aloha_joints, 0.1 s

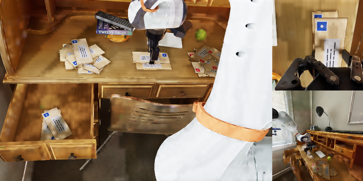R joints -18 34 6 -112 -7 145 -85, 602 -140 49, -1 -2 -100, -97 24 0, 69. Camera -70 233 713, 58 -29 -76, -32 -94 11
[-0.322, 0.602, 0.099, -1.949, -0.119, 2.530, -1.487, 0.79]

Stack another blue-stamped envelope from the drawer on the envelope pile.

[-0.336, 0.635, 0.096, -1.928, -0.124, 2.543, -1.516, 0.46]
